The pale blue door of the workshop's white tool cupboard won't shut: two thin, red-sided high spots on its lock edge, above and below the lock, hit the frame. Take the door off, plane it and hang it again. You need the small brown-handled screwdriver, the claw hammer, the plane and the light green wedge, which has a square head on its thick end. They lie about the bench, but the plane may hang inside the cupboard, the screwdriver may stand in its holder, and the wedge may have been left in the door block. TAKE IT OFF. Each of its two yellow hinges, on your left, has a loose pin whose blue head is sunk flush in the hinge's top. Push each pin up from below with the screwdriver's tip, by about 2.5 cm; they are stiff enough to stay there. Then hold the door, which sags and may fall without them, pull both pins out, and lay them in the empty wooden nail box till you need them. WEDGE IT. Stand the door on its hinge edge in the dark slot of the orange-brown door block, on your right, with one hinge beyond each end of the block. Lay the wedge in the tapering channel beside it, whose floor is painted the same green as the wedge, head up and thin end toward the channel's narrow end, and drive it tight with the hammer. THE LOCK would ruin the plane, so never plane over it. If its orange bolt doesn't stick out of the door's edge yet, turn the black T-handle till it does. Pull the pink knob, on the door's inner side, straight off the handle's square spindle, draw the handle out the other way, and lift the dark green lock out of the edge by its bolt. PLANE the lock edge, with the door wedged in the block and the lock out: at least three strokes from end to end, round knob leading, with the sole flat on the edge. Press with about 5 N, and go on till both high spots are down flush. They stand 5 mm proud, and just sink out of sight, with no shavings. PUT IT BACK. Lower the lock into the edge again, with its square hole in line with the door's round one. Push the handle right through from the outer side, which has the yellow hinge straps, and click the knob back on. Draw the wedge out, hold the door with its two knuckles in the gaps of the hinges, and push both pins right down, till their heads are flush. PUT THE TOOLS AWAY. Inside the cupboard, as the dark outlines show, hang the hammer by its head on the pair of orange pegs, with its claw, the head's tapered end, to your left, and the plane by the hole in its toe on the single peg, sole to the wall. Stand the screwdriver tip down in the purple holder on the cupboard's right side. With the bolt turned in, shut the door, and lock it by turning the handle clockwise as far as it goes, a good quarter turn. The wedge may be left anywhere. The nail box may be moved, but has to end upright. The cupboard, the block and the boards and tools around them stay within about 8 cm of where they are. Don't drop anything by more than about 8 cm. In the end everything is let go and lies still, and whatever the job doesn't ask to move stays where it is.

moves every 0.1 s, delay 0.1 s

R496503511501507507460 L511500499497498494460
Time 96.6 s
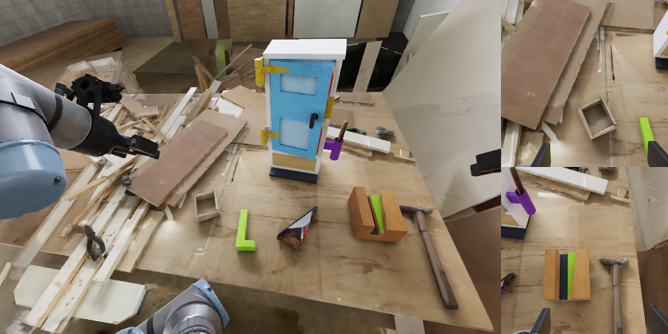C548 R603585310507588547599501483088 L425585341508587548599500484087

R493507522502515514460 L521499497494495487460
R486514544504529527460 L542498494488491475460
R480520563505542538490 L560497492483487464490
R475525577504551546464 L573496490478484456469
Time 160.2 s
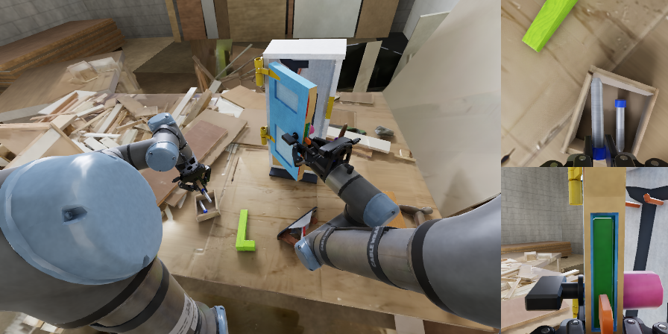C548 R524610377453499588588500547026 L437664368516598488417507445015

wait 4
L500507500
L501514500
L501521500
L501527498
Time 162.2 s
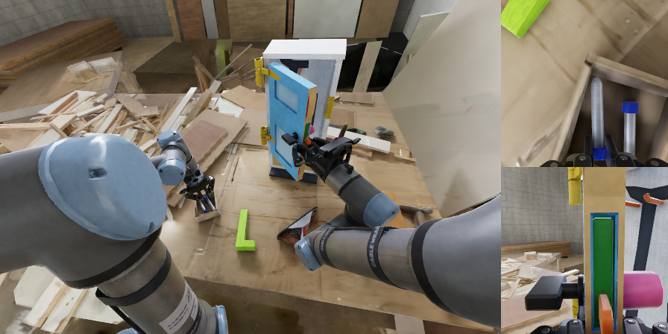C548 R524610377453499588588500547026 L437680368517598488417507445015

L500504500
hold
hold
hold
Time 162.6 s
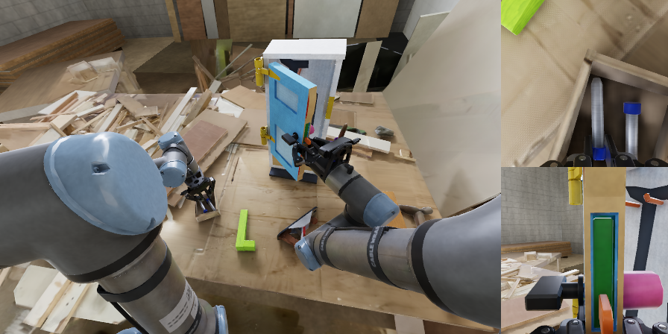C548 R524610377453499588588500547026 L437682368517598488417507445015

hold
R501500498 L500499499500501501514
R502500495 L500499499500501501507
R505500490 L500499499500501501507
R507500486 L500499500500501500507
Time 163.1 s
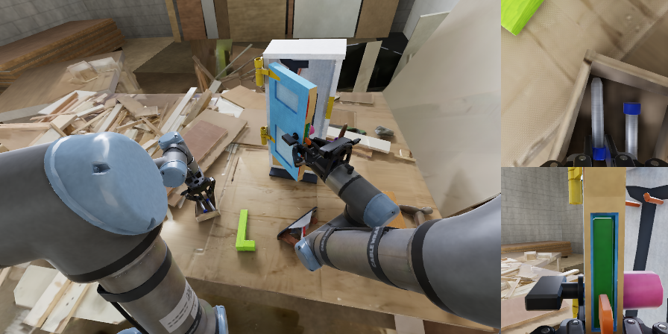C548 R524610377453499588588500547026 L437682367516598487417507445017

R509499482 L500490500
R510499481 L500482500
R517498468 L500465501
R523498457 L500451502
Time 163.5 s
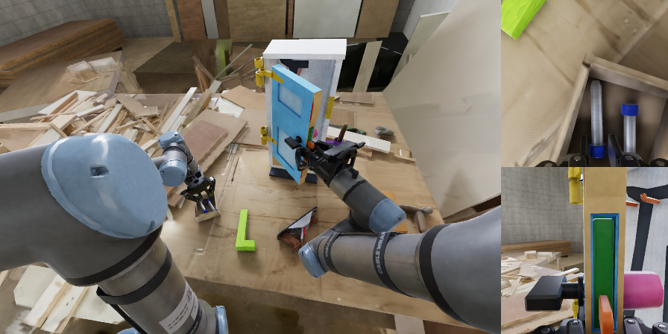C548 R526611373453500588588500547026 L437680367516598487416507446022

R534494444498504499490 L500448502
R544490434495507498490 L500450501
R552485430491511498490 L504453500498497498513
R558481428487515497490 L507456500495494496513
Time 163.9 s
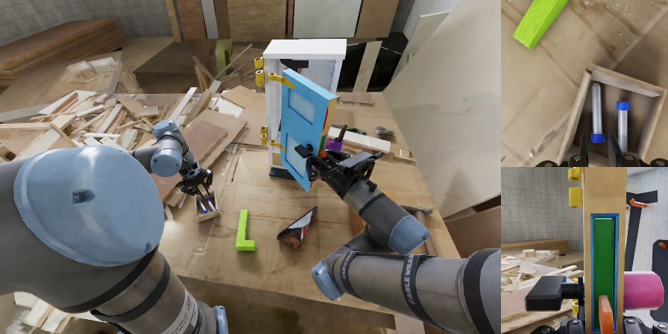C548 R533610361455502589589500545026 L437669367516598487416507446022

R562479428485517497490 L514446499490489491513
R565479428483519496490 L520435498486484487513
R566479428483520496490 L524425497483481484500
R564480431483519496490 L527418497480478483500
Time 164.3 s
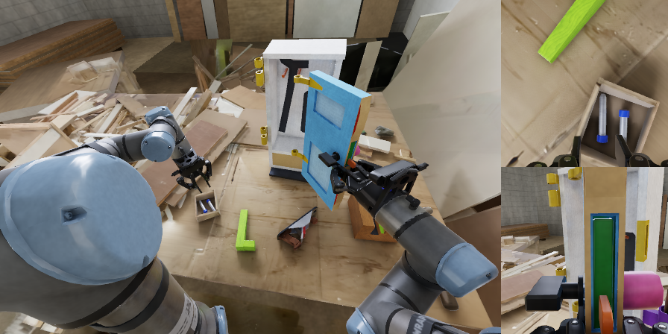C548 R547604344468514594595503532026 L440656367523595482421508439035

R552486445487515496490 L521435497485483487500
R548487450487514497490 L522434498484482486500
R542490459489512497490 L516453499488487490500
R537490462488511497490 L518447499487486488500
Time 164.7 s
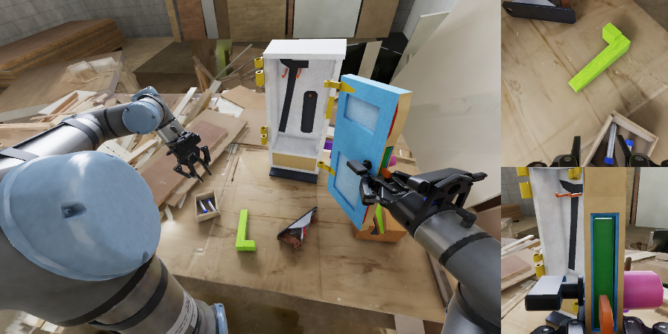C548 R560600330481526595598503519026 L446639366538589473432507427035

R537489464490511497490 L513460499490489491500
R541489466483512497490 L517450499487487489500
R547489466476514497490 L520441499485484487500
R547493475469514498490 L520440499485484487500
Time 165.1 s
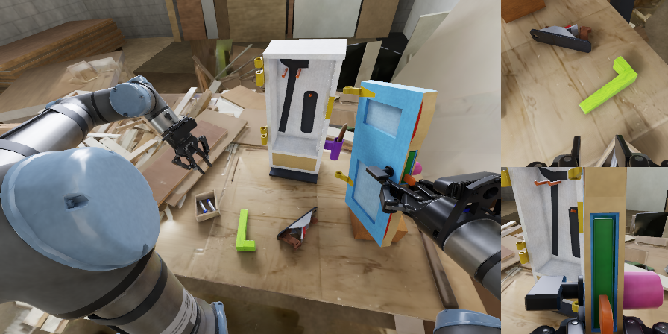C548 R568598322490537592599502510026 L450628365549582469440505420035

R546497482463514499490 L519442499485484488500
R538503495459512501490 L514458500489488491500
R528508507458510502490 L508473501493492494500
R520511518457508503490 L504485501496495497500
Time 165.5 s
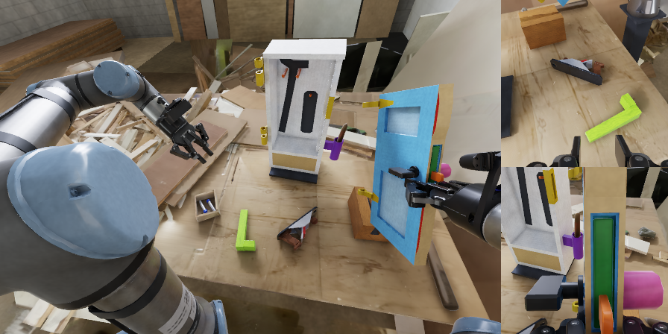C548 R578597318501561579600501499026 L455615364560573467451501413035

R515513526458506504490 L501493502498497498500
R513515530457506505490 L500497502
R512515531457505505490 L500499502
R512517532457505505490
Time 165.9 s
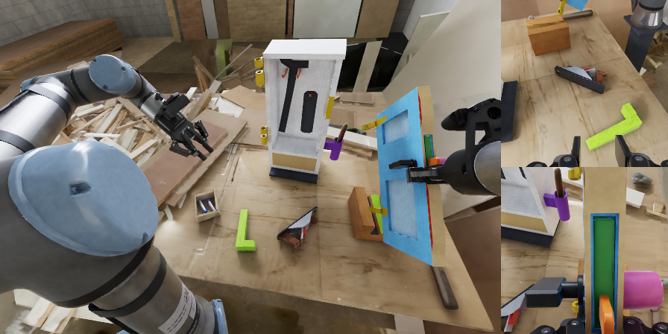C548 R582600323503585553600501492026 L456612364563571467453500412035

R511518531457505505490
R510528529461505505490
R509537527463505504490
R507546519473504503490
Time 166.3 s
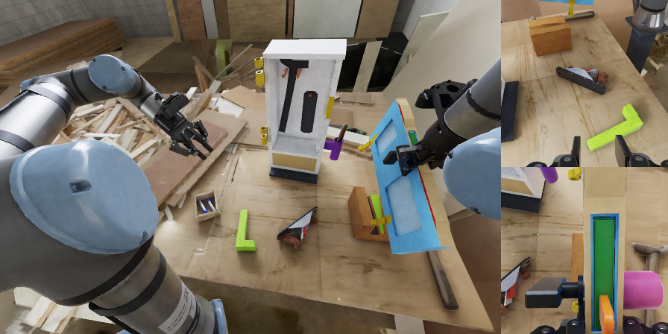C548 R584605330502598520599501488026 L456612365563570467454500411035

R505552513482503502490
R503549507490501501490
R502543503495501501490
R501531501
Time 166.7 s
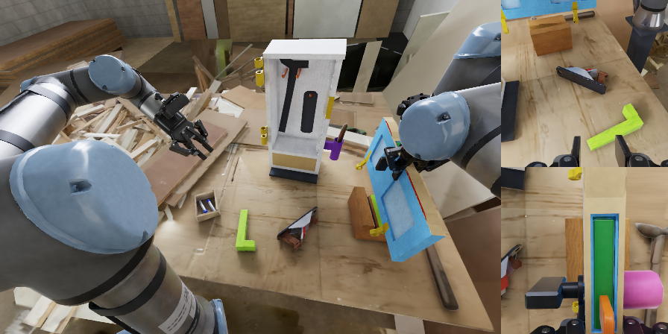C548 R585616334500600502599500485026 L456612365563570467454500411035

R501520500
R501511500
R500505500
hold
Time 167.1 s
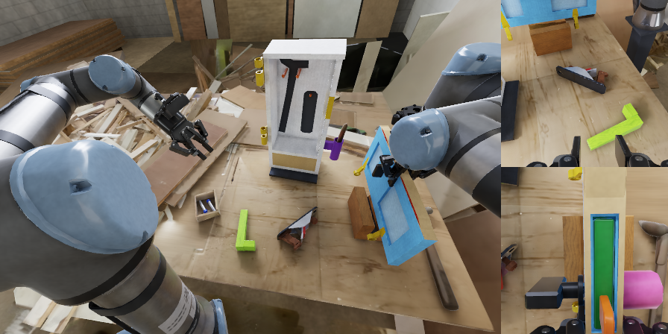C548 R586622334500600500599500485026 L455612365563571467454500411035

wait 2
R500498500
R500498500
R500498500
R500498500
hold
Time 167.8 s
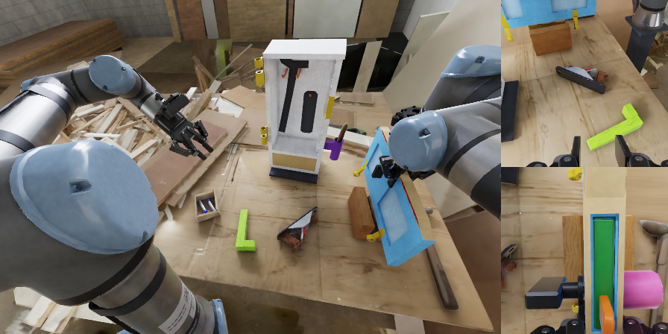C548 R586623334500600500599500485026 L456612365563570467454500411035

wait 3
R500505500499499500490
R500511499497499500490
R500511499
R500511499
R500514499
R501517499
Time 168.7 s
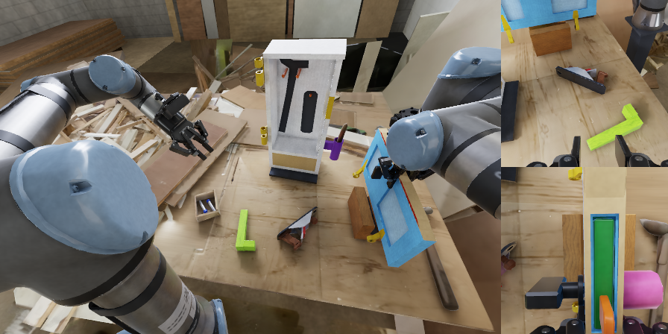C548 R586624334500600499599500486026 L456612365563570467454500411035

R500520500
R500522500
R500522500
R500521500
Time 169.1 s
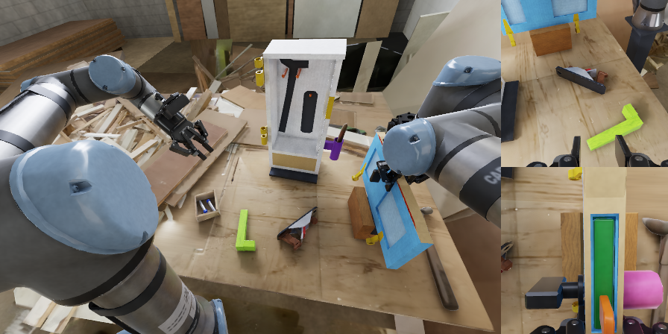C548 R586628334500600498599500486026 L456612365563570467454500411035

R500518500
R500516500
R500515500
R500514499
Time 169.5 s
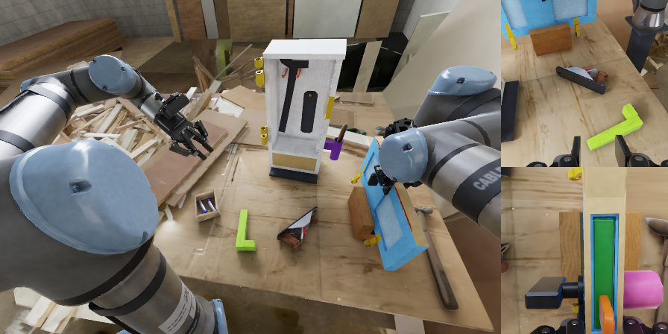C548 R586632334500600498599500486026 L456612365563570467454500411035

R500513499
R500513499
R500512500
R500511500
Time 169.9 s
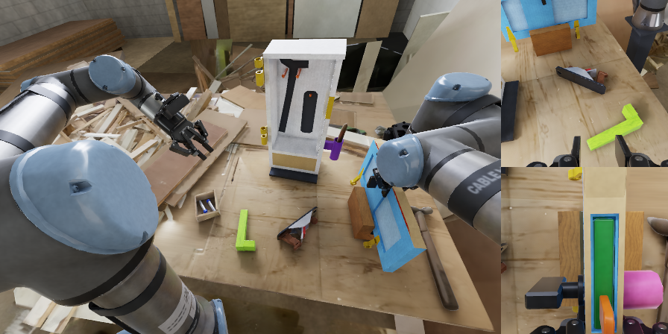C548 R586635334500600498599500486026 L456612365563570467454500411035

R500510500
R500509500
R500509500
R500508499
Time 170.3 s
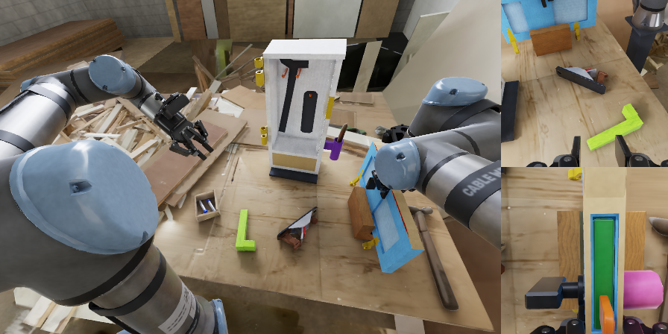C548 R586637334500600498599500486026 L456612365563570467454500411035

R500507499
R500507499
R500507500
R500507500
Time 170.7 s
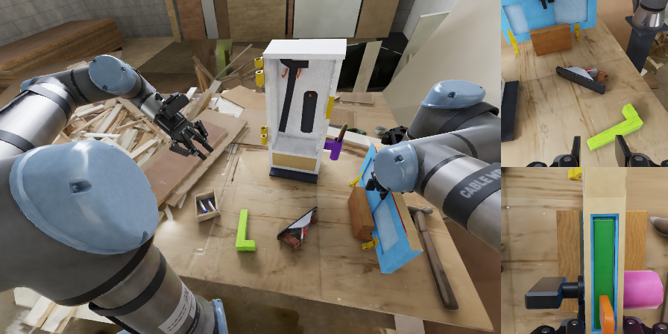C548 R586638334500600498599500486026 L456612365563570467454500411035

R500507500
R500507500
R500506499
R500506499
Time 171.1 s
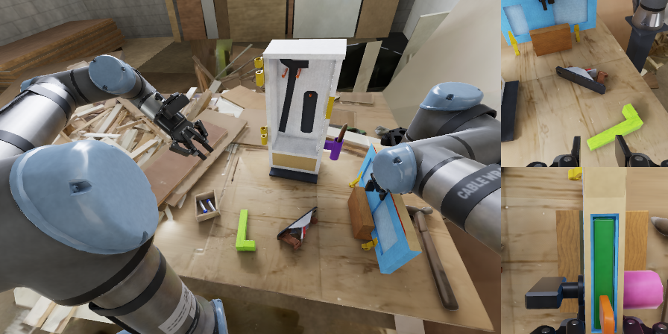C548 R586639334500600498599500486026 L456612365563570467454500411035

R500506499
R500506500
R500505500500500500525
R500505500500500500525
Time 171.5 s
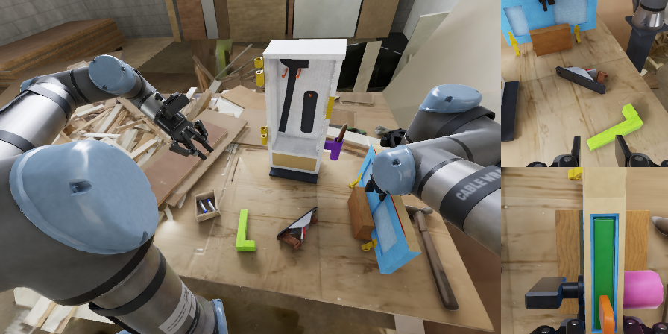C548 R586640334500600498599500486026 L456612365563570467454500411035

R500504500500500500525
R500503499500500500525
R500503499499500500523
R500502499499500500506
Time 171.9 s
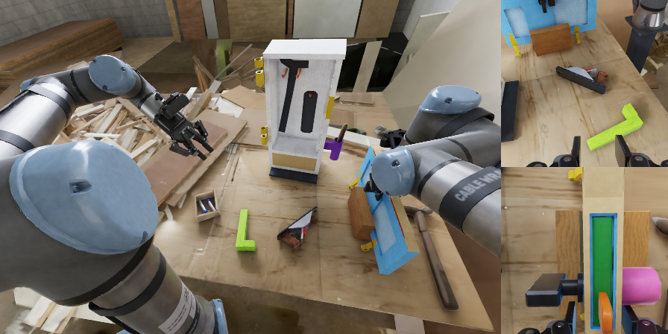C548 R586640334500600498599500486048 L456612365563570467454500411035

hold
hold
hold
hold
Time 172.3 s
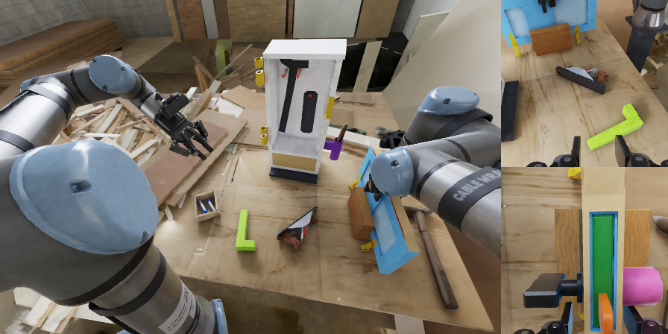C548 R586641334500600497599500486051 L456612365563570467454500411035

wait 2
R500489501
R501478500
R500458500
R500439500
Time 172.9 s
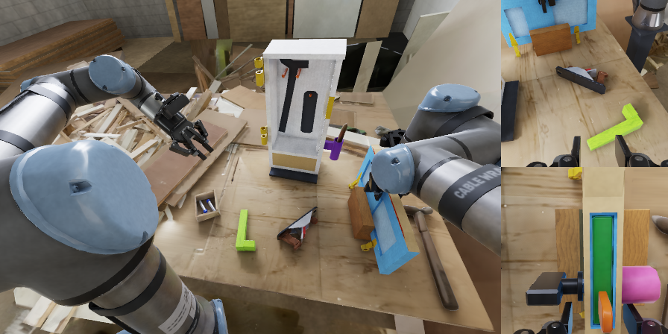C548 R586639334500600497599500486051 L456612365563570467454500411035

R498426499500502501500
R495418499
R468433494496515505495
R442451489493526510495
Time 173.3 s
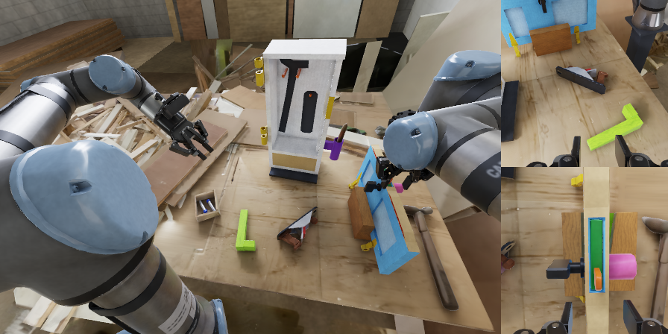C548 R585623334499600497599500485051 L456612365563570467454500411035

R416473484489538514495
R398490481487546517490
R389507480485550518500
R385519479485551519500
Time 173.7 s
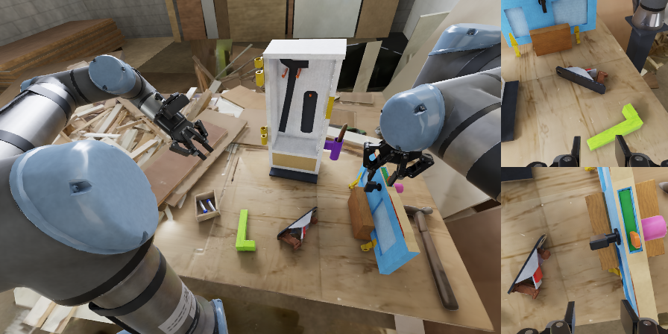C548 R568615331487599491591508458046 L456612365563570467454500411035

R386535479485550518500
R389546480485549518504
R395558480486547517505
R400566481486545517505
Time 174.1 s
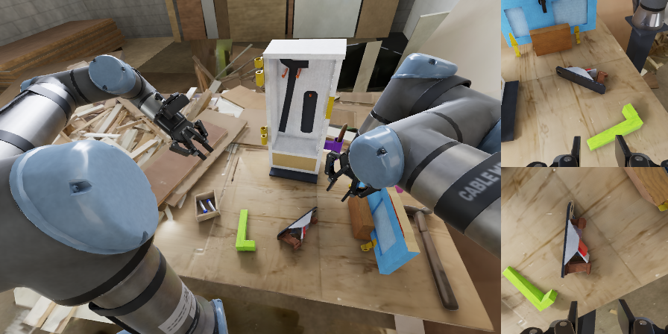C548 R541622327468594489564513424041 L456612365563570467454500411035

R406574481487542516505
R410580482487540516500
R413584482487539515500
R414585482488538515500
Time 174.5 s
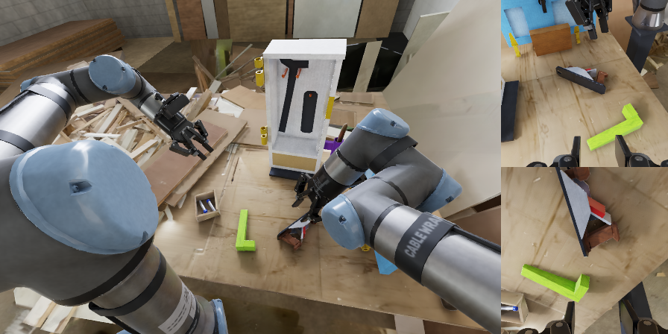C548 R517639323453588494530510405046 L456612365563570467454500411035

R426575483489533513500
R436565485491529511500
R457545488494520508500
R473528492496513505500
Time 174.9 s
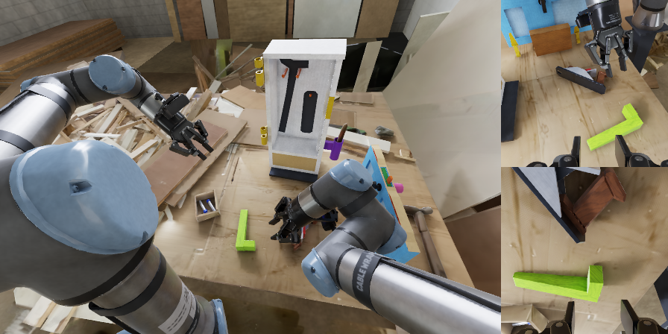C548 R499658320443582501502503400046 L456612365563570467454500411035

R486516495498507503500
R493508497499503502500
R497504498
R499502498
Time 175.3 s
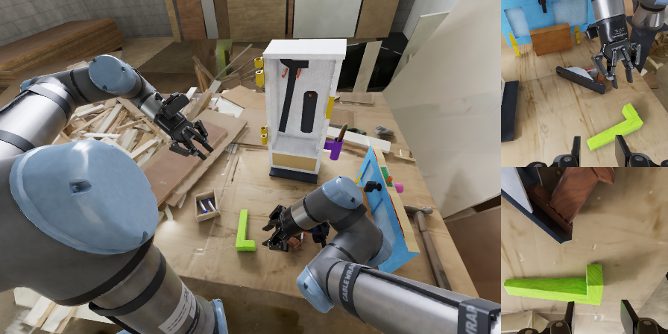C548 R494663318440580504493500400046 L456612365563570467454500411035

hold
hold
hold
hold
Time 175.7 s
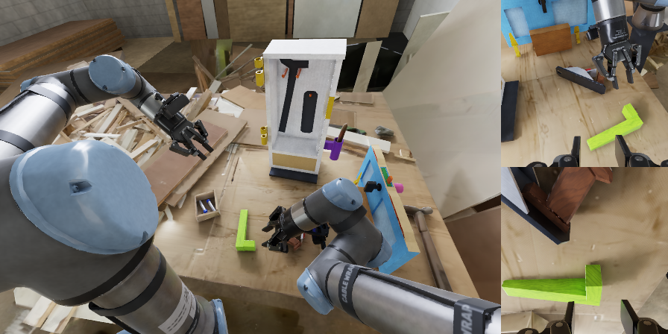C548 R494663318440580504493500400046 L456612365563570467454500411035

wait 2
R493508501
R487516502
R474532504
R464545505
R463547505
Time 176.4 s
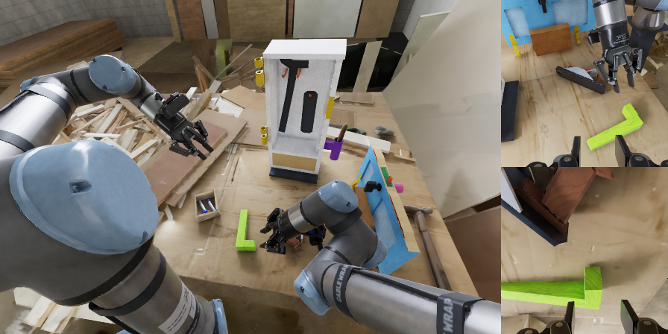C548 R491667318440580504493500400046 L456612365563570467454500411035

R465545504
R472536503
R478529502
R486519501
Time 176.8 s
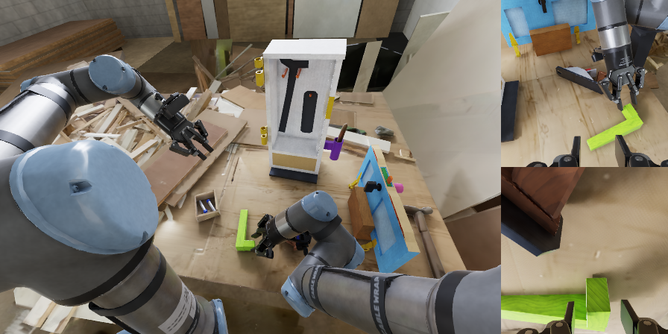C548 R483677319440580504494500400046 L456612365563570467454500411035

R491512501
R495506501
R497503501
R498502501
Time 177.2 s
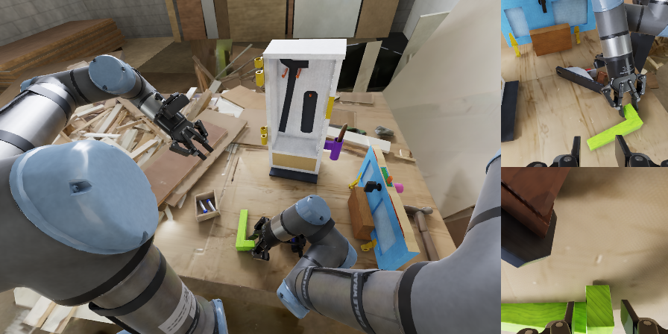C548 R480681319440580504494500400046 L456612365563570467454500411035

hold
hold
hold
hold
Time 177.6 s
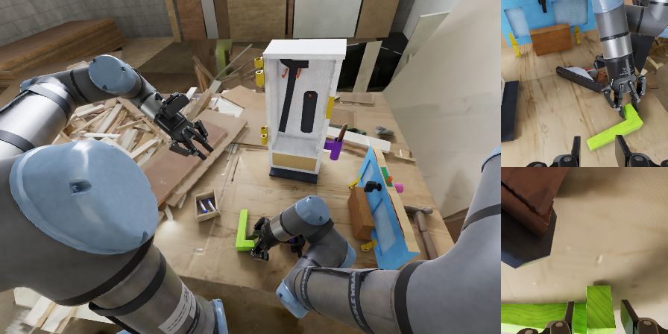C548 R480681319440580504493500400046 L456612365563570467454500411035

R500500500500500499460
R501500500500499499460
R501500500500499499460
hold
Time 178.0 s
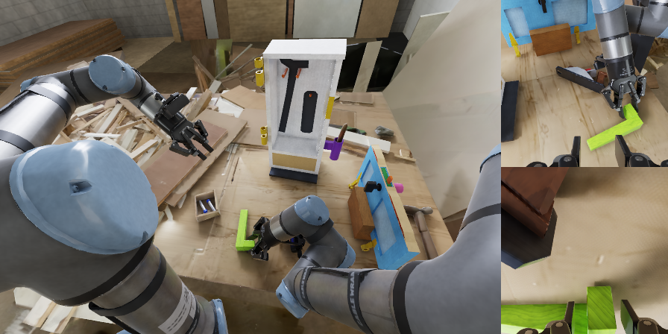C548 R480681319440580504493500400040 L456612365563570467454500411035

R500498500500500500466
R500498500500500500477
R500498500500500500478
R500499500500500500478
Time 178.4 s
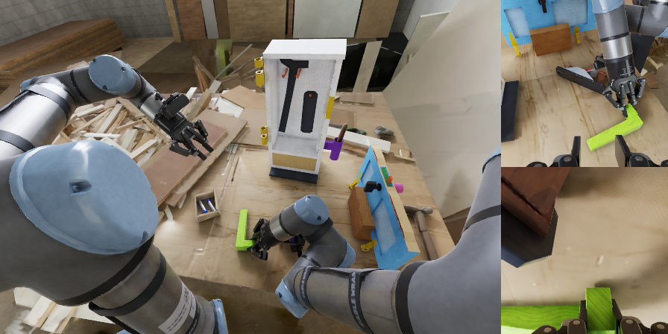C548 R480681319441580504494500400023 L456612365563570467454500411035

hold
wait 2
R500489500
R500477500
R504455502502498500490
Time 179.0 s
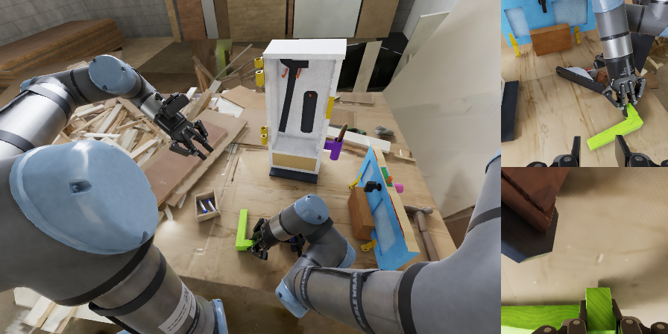C548 R480680319441580504494500400023 L456612365563570467454500411035

R509436503503496500490
R526424509510487500490
R542418515517479500490
R559418520524471500490
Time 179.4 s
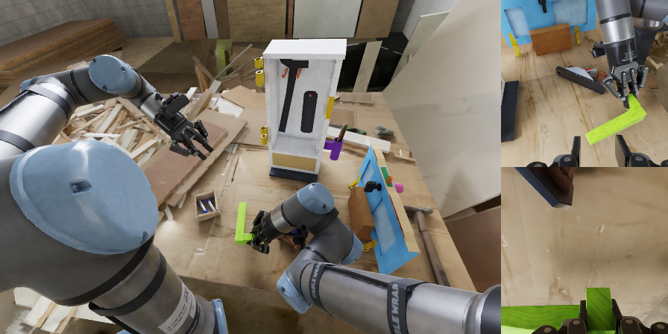C548 R482667320440580504498504400023 L456612365563570467454500411035

R571419524529465500490
R578421527532461500490
R582422528534459500490
R584423528535458500490
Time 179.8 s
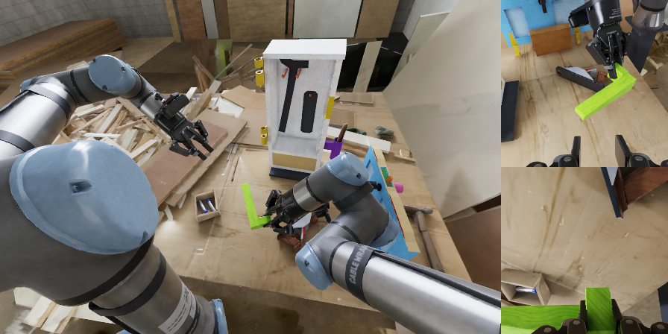C548 R497648326439579505525525406023 L456612365563570467454500411035

R585423529535457499490
R588427529536456499490
R590429530538455499490
R594435531540454499490
